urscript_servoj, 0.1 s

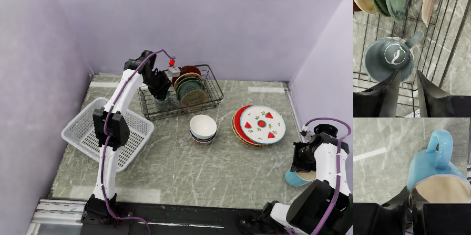R joints -32 75 54 -55 -4 -15, 194 -422 94, 23 -7 -97, -27 -96 0, 6. L joints -14 136 140 -67 26 39, 503 125 148, 28 -52 -81, -86 -51 3, 28. Camera -122 24 903, 55 3 -83, 5 -100 -1
servoj([-0.5511, 1.3155, 0.9400, -0.9663, -0.0657, -0.2611]) # right
rq_move(239) # right
servoj([-0.2459, 2.3815, 2.4393, -1.1762, 0.4543, 0.6805]) # left
rq_move(177) # left

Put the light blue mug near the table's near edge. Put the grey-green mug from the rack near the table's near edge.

servoj([-0.5492, 1.3116, 0.9330, -0.9666, -0.0717, -0.2661]) # right
rq_move(255) # right
servoj([-0.2453, 2.3753, 2.4394, -1.1731, 0.4491, 0.6787]) # left
